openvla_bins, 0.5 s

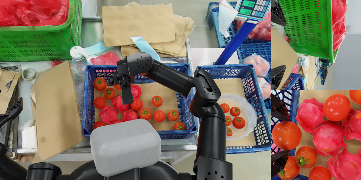R -75 -35 1192, -13 16 98, -98 14 -15, 71. L -493 11 953, 33 -74 59, 94 31 -13, 92. Camera 1397, 1 -38 -92

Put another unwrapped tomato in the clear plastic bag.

187 112 61 123 137 147 187 128 128 128 128 128 128 255
